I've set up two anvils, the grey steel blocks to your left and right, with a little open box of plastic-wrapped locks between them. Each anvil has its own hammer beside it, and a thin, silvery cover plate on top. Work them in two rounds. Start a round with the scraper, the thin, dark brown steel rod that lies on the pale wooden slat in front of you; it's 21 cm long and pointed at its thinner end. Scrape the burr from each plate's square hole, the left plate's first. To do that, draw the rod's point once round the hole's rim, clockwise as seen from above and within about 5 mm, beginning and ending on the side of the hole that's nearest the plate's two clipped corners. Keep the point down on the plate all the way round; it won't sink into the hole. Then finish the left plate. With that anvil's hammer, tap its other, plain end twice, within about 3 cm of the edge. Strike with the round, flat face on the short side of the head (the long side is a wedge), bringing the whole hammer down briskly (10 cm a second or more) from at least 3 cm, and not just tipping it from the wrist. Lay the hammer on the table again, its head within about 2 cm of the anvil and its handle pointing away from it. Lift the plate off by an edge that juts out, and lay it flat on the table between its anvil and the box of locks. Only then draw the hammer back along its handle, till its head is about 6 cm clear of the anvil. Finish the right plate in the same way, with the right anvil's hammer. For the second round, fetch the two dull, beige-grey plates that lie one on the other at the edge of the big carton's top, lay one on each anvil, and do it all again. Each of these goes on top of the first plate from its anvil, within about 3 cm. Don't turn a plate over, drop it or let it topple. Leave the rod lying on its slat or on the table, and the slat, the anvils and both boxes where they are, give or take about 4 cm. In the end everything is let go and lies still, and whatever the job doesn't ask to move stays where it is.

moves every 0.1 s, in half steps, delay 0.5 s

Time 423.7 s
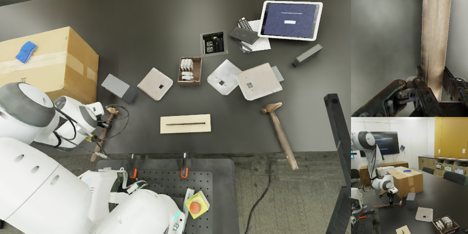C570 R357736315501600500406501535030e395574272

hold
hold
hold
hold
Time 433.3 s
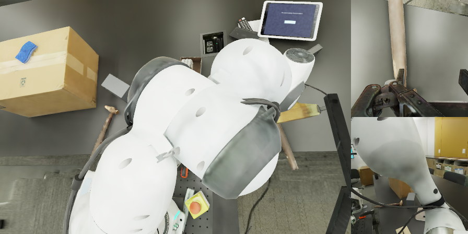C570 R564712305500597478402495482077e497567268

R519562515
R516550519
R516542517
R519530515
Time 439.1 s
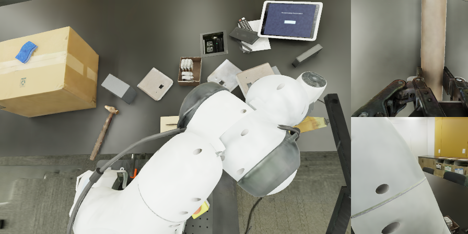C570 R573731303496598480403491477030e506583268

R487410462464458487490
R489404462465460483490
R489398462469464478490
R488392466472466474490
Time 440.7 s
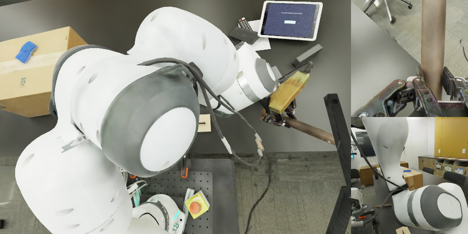C570 R566680296564565460438513422030e467549272

R520496569543474486490
R541502573545480487490
R566510573545486485490e537540532
R583520577545492485490e552552540
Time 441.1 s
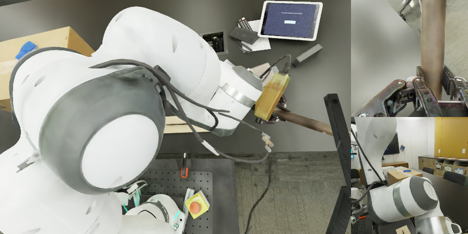C570 R561677302576563481454530416030e462545270

R594530578545496485490
R600534577548500483490
R594538578548502483490
R582540575547502485490
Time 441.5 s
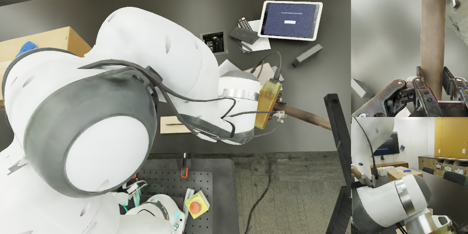C570 R562677310581559505466552422030e462545270

R563534561534500488490
R552530555534500488490
R547526551534500488490
R542520546532500490490
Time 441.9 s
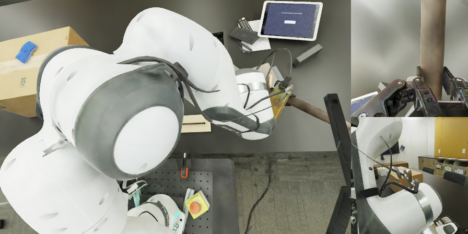C570 R574680318585549518470574440030e468552275

R537520542532500490490
R533518539532500490490
R530518537531500491490
R526516529523500491490
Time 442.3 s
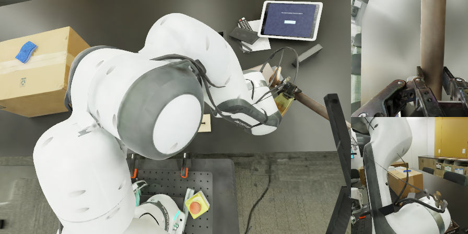C570 R579683323587542524472584454030e472558278

R524516529525500492490
R522514528527500490490
R521516530531500491490
R520516526523500491490
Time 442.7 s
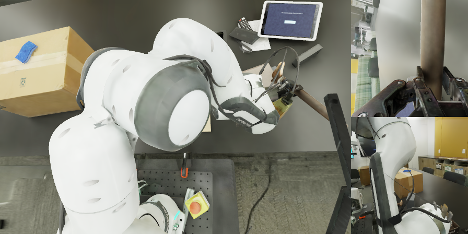C570 R581685327589535529475592469030e473562281

R519514521514498493490
R521510516505498495490
R519508513
R520504511
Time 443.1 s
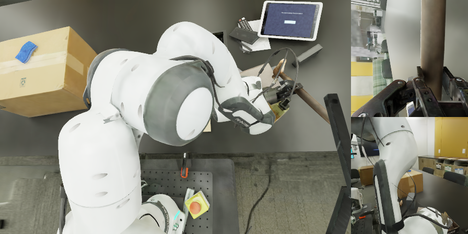C570 R581686330591527532477596484030e474565282

R520506511
R516506508
R511508505
R505506503
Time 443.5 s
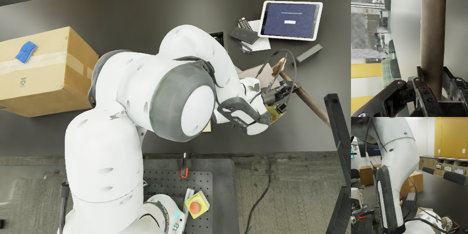C570 R581687331591525533478597488030e475567283

R499502504
R497498503
R498496501
R498496500
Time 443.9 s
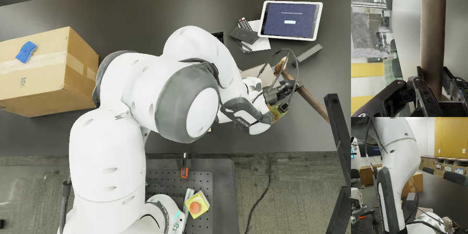C570 R583688332591524534479597488030e476568283

R499496498
R499496498
R499496498
R499496498
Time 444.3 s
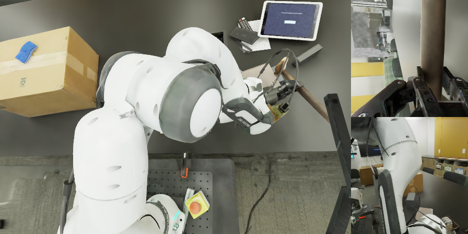C570 R584688332591524534479597488030e477569284

R499496498
R499496498
R499496498
R499496498
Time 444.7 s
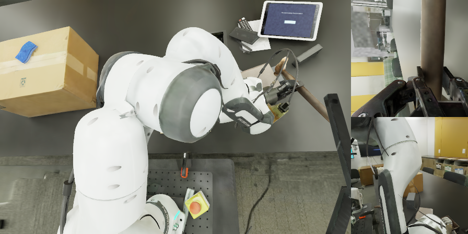C570 R584688333591524534479597488030e477569283

R499496498
R499496498
R499496498
R499496498
R499498498
hold
R497500497
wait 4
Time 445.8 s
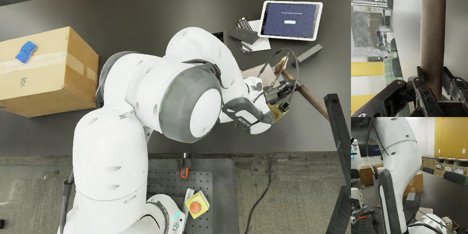C570 R584688332591524534479597487030e477569283

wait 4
R502530499
R504560499
R504560501
R505584503
R510598511
R511612513
R514622512506500500490
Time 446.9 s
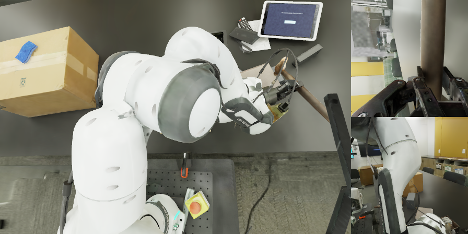C570 R583690331591524533479597486030e477570284

R516550510508500500490
R516474510508500500490
R508416508
R507372506
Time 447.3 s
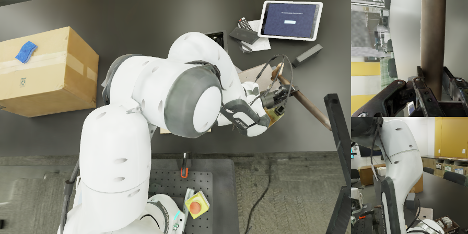C570 R582698331591525533480597484030e477575286

R500424500500500506490
R491494496500498508490
R487560495498498508490
R489604495497496505490
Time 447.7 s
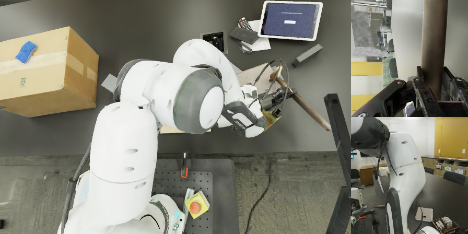C570 R584699332592521533482598487031e478578287

R494624500499496504490
R502628507
R512628511506498501490
R515550512508500502490
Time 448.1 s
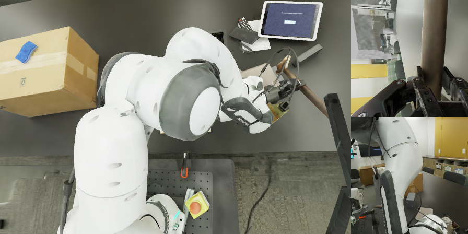C570 R584690332592522532481597488031e477573285

R518472511508500502490
R508438508
R505414505
R500412500490500508490
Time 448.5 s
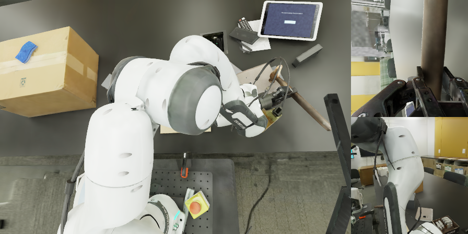C570 R582703331591524533480597484031e478578287

R493420496477500511490
R485442492463500515490
R481462487454502517490e490434466
R470474480450502518490
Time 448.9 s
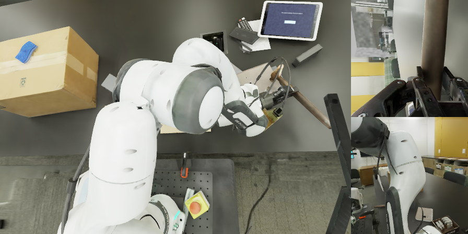C570 R585697333592521533482598488031e478577287

R463480474449502520490
R451482467449502522490
R442482460450502524490
R436484453452502527490
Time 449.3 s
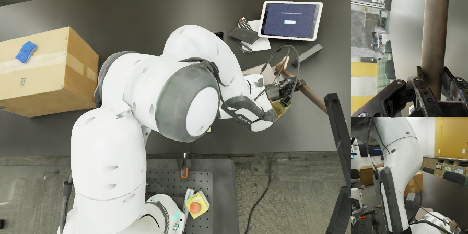C570 R584685332591532527476593471031e475566282

R433488446454502527490
R442494438455506530490
R448500431457508532490
R466510429459510533490
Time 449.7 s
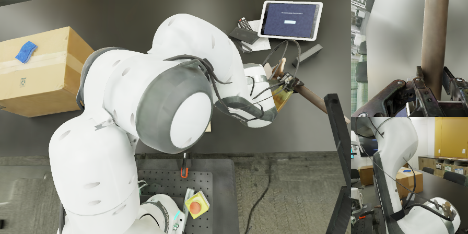C570 R578682327587547514466579448031e472558278

R481518429461512533490
R500530434464516534490
R518542437468518535490
R531554444472522536490
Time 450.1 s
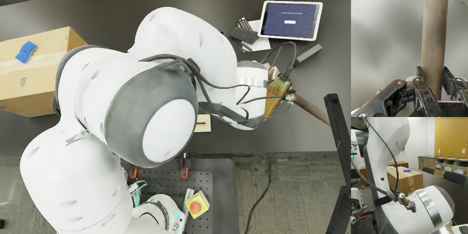C570 R570682318581559499455561435031e470552275

R542564451476522537490
R545578468484524539490
R549590479488524538490
R547602495496526540490
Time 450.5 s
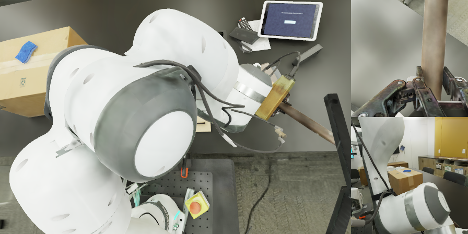C570 R567687304566571476437535431031e473551272

R544608505502528540490
R539608518511530538490
R537606526516532535490
R534598538521534532490
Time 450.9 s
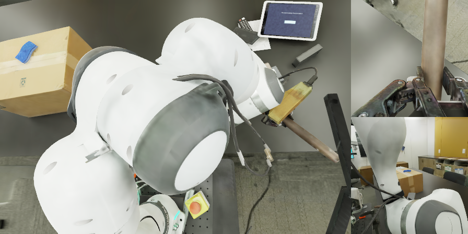C570 R569694296548579462424515437031e481554270

R530592545526538529490
R524586558526538521490
R520580567523538516490
R514576574516528510490
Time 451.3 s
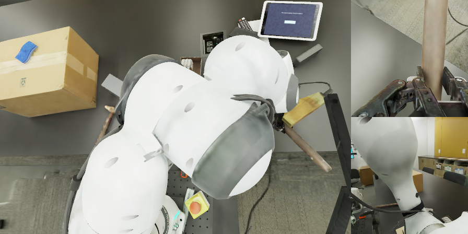C570 R572709294521589459412498452031e495565268

R512570575511518505490
R511562569508512502490
R510554558504510501490
R512544549502512499490e507566520
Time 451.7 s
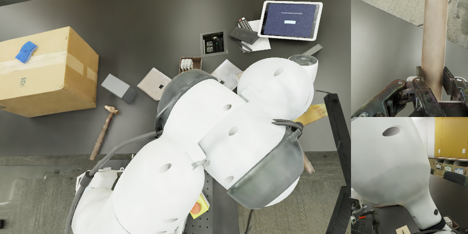C570 R572719299503594467406492467031e504574266

R514538541501512496490e503558519
R516532535501510496490
R518526527501508496490
R519524523499510496490
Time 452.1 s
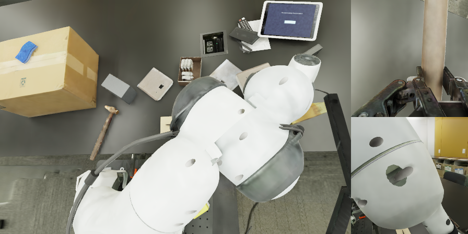C570 R571726307500595470405490469031e506581268

R517524521499510496490
R515526522499510496490
R515528522501510496490
R514524518501510496490
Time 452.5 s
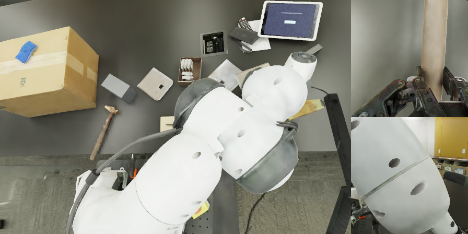C570 R570728311499596471405490469030e506585269

R515520514501510496490
R515518512499510496490
R516516510499510496490
R516514510501510496490
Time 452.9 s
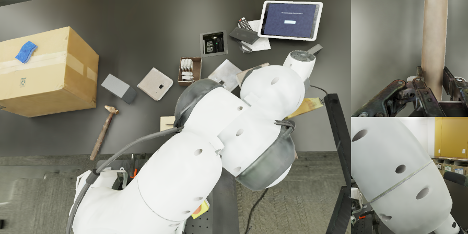C570 R570729313499596471405490469030e506587270

R514514510501508496490
R513510507
R509504504
R506500501
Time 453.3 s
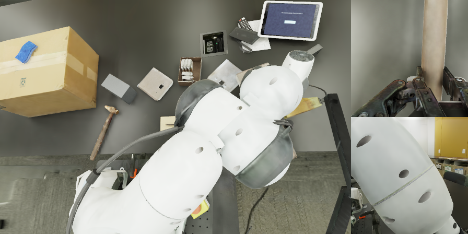C570 R570730313499596470405490470030e506589271

R504496501
R500496498
R499496498
R497498497
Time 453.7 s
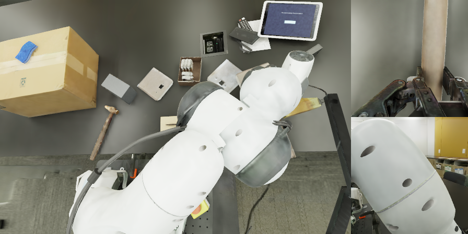C570 R572733314500596471404492474030e506592271

R497498497
R496508499
R496518501
R498522501
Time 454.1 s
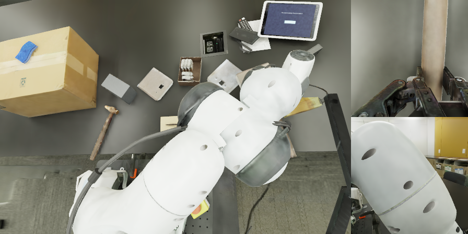C570 R572733315500596471404492474030e507593271

R500522502
R501518504500498500524
R502510507500498500524
R504506507502498499524
R502506507502498500517
R498510501500498500508
R496512501
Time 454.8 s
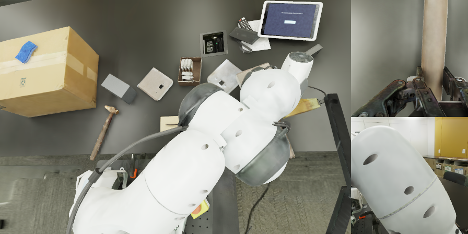C570 R571735314499595470404491474034e507594271

R496512501
R496510501
R500508502
R501504502
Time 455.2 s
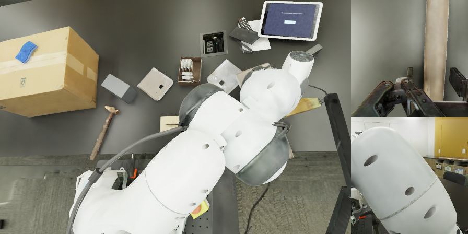C570 R572734315500596471404492474055e507594271

R503502503
R503500503
R505460503502498499492
R508422502502498499492
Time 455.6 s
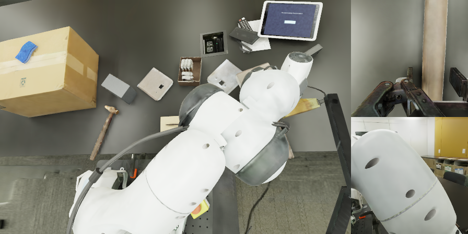C570 R571735314499595470404491474055e507595271

R502394500502496499494
R493376496500492500500
R470374486496488499500
R453380482493486496500
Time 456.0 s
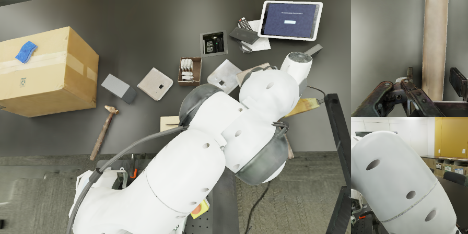C570 R572735315500596471404492474049e506593271

R433390479488484489500
R421396478486484484500
R415402476486486476500
R413406478488488468500
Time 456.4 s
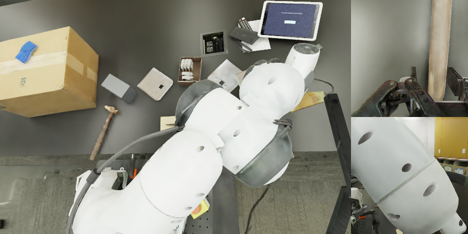C570 R575720319504596473405495470046e504584271

R410412479493488463500
R408418479496488460500
R404424480501488457500
R401430483505488456500
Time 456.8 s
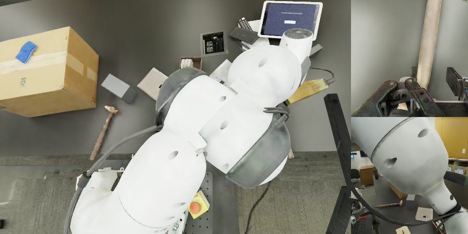C570 R567707320515593467408501461046e496571272

R398440488513488456500
R397448492519488457500
R400460497527486459500
R402472502533486461500
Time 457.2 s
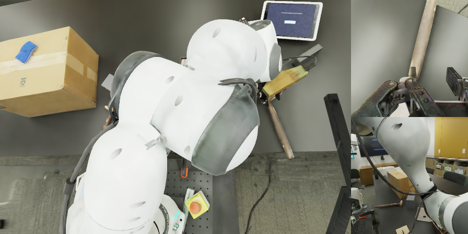C570 R558698322535587465413516453046e484561274

R410488506538488464500
R416500507541488469500
R429514513544490472500
R440524516546492475500e426518524
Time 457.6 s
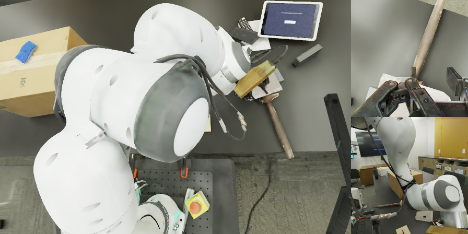C570 R545691327559577475425540447046e469554276

R456536520548496475500e430538538
R467544523546498475500
R481538512534500482500
R490534514532500481500
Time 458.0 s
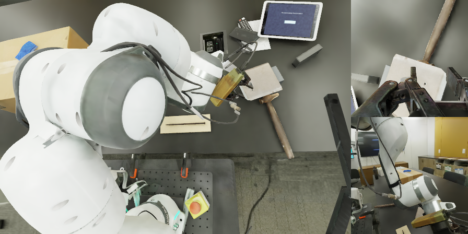C570 R532691333577564498443567452046e455553279

R498528516530500481500
R500524516529500483500
R499520510524502486500
R497520505522502487500
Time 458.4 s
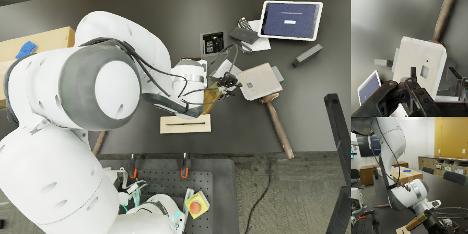C570 R526696337582555511451580464046e448557282

R497516503519500488500
R496516501519500488500
R496516499519500490500
R494516499517500490500
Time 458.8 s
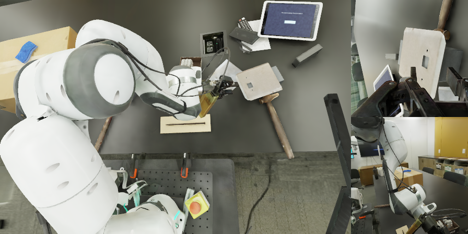C570 R525699341586547519458587475046e443563287

R494516499517500490500
R497512495512500493500
R498508491510500494500
R501504488505502497500
